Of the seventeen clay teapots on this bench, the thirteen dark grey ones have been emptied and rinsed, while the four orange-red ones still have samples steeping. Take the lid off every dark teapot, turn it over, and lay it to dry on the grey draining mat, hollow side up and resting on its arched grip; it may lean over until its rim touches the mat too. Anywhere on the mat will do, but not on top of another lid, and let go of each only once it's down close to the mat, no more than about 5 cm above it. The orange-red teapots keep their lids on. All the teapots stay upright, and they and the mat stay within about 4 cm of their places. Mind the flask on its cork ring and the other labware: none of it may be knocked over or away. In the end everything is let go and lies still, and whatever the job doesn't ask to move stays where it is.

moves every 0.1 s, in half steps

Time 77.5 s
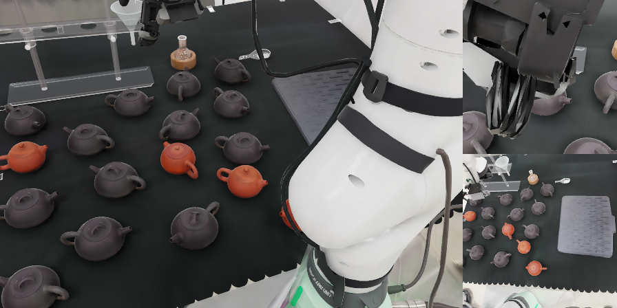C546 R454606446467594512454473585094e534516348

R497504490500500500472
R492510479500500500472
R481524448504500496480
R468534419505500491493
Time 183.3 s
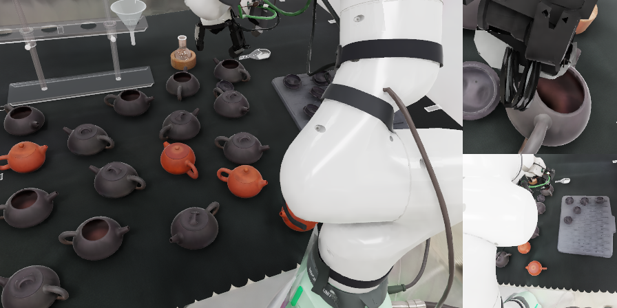C546 R495654502496598518402493519068e536545393

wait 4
R507504491
R510510483502500502500
R522530464503496506500
R535550448503492512500
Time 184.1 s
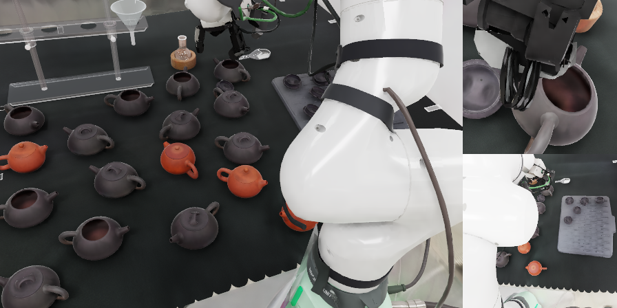C546 R495657501495598517402492518068e537545393

R540574442505492512500
R546588441505492512500
R537582452507494505500
R523576466506496503500
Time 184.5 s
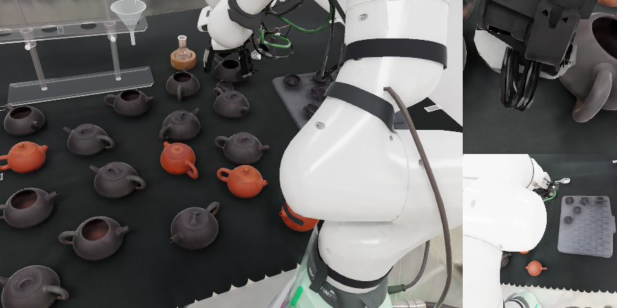C546 R501669494489598516402487515068e541545393

R508560479508498501500
R501550490508500501500
R500540496508500499500
R500532498508500499500
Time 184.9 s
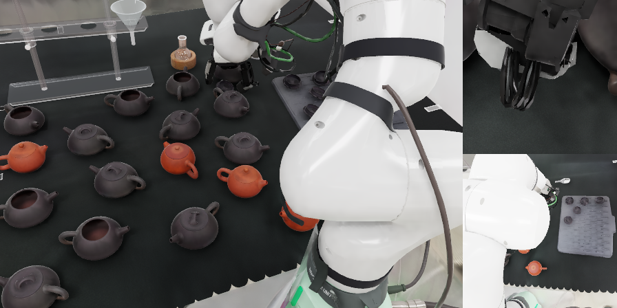C546 R501676492488598516402486515068e541547395

R500524500508498499500
R498518502508498499500
R500514504508498499500
R500512504508498499500
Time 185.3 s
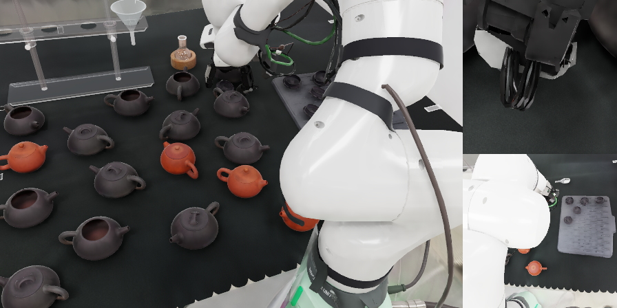C546 R501678491488598516402486515068e541548396

R499508506508498499500
R499508506508498499500
R499506506508498497500
R499506506508498497500
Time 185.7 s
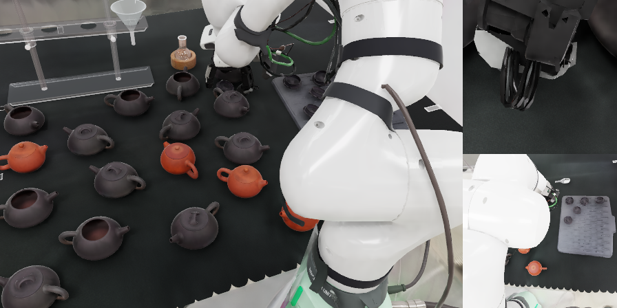C546 R501679492488598517402486515069e541548396

R498506504506500499500
R498506500
R500504500
hold
hold
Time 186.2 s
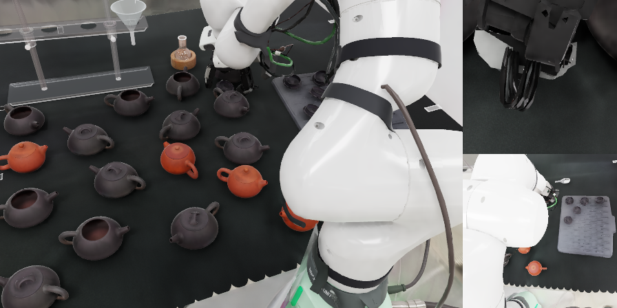C546 R501679492489598518402486514069e540548396

R500502500502500500464
R500502500502500500464
R500502498502500500473
R502502498500500500488
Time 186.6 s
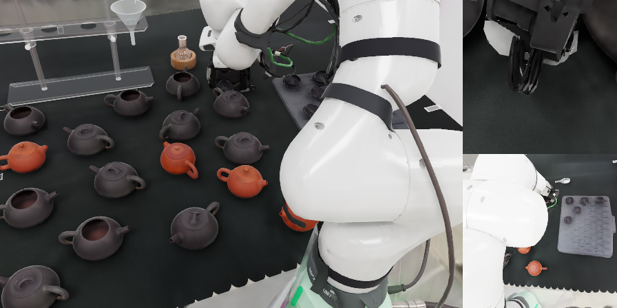C546 R501679493489598519402486514049e540548396

R502502496500500500488
R502502496500500500488
R502502496
R502502496
R502502496
R502502496
R502494496
R502486496
R502464496
R504442496
R508406495
R513378491498504500490
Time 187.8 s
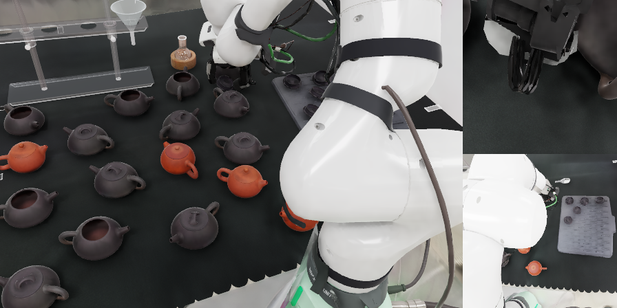C546 R501675494489597521402486514049e540546394

R543360486492514499490
R568356477486526499490
R614372474480538500490
R646392473478548500490
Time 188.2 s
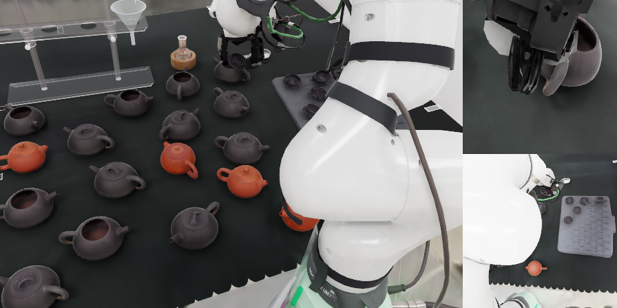C546 R509659496492598521404487526049e542538388

R678422474476552502490
R696446474476554502490
R705472477476552504490
R705488481478552504490
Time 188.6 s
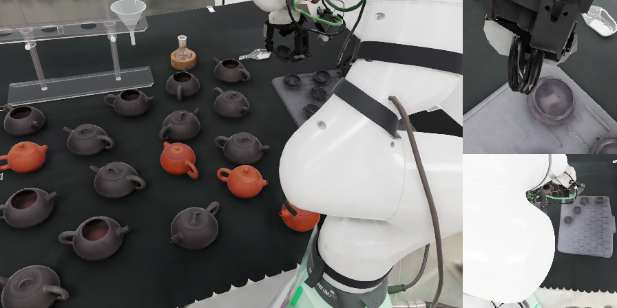C546 R544650494500599513418493556049e550534384

R698504488481548506490
R692518495481546506490
R677544500483540508490
R663564506483536510490
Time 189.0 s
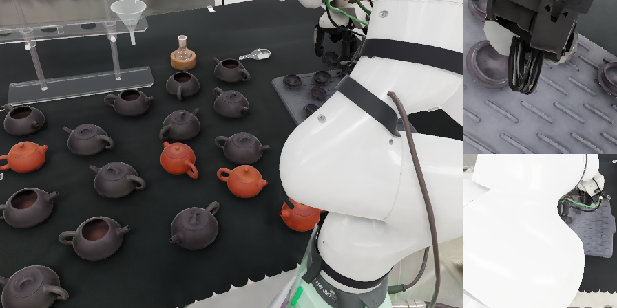C546 R576654492504600506434498575049e558537386

R630584509485528510490
R600594510487520511490
R556588513491512511490
R525576514493506511490
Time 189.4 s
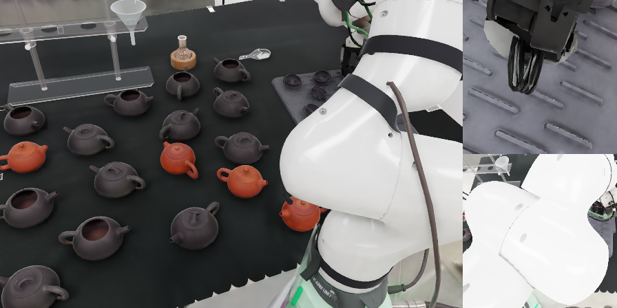C546 R594669491505600501443502582049e564547393

R502556516497502510490
R493540515499500510490
R491522515499500510490
R491512513501500510490
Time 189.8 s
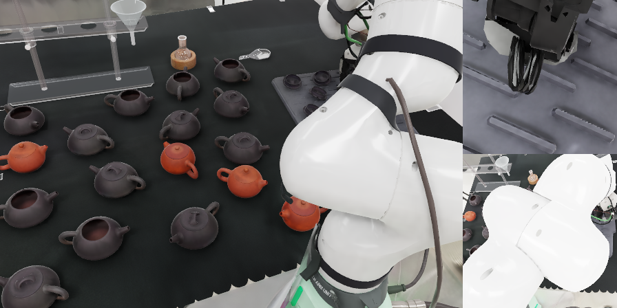C546 R595677491504600500442502582049e565552397

R493502513501502508490
R493496511501502508490
R493492509499502508490
R493492509499502508490
R493492509499502508490
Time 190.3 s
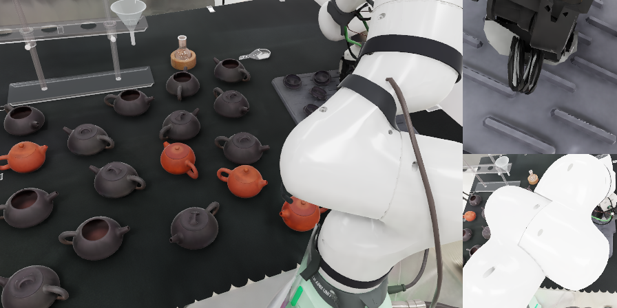C546 R595677492503600500442502582049e565553397

R491494507499502508490
R492494505499500508490
R494496501499498506490
R498498498
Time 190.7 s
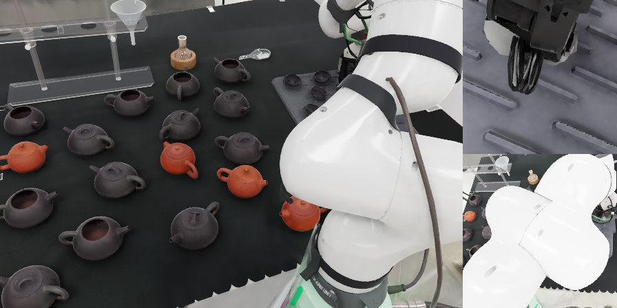C546 R594677493501600501443500582049e566554397

hold
hold
hold
hold
